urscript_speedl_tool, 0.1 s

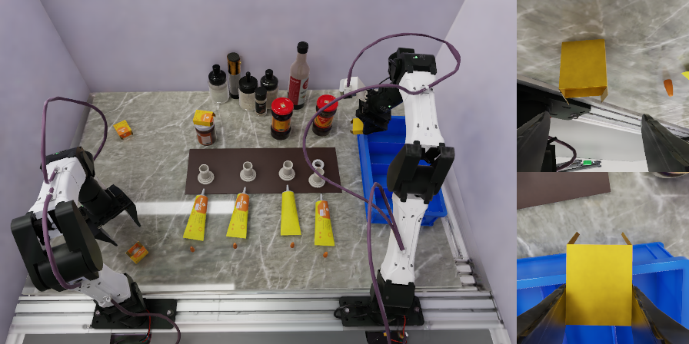R 299 796 657, -48 86 16, 16 -9 98, 42. L -341 862 361, 19 97 -12, 72 -5 70, 69. Camera 957, 0 85 53, 100 0 0

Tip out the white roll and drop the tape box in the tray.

speedl(in_tool([-0.131, 0.188, -0.016, -0.57, 0.71, 0.49]), a=5) # right
rq_move(255) # right
speedl(in_tool([0.005, -0.007, 0.012, 0.00, -0.07, -0.08]), a=5) # left
rq_move(43) # left
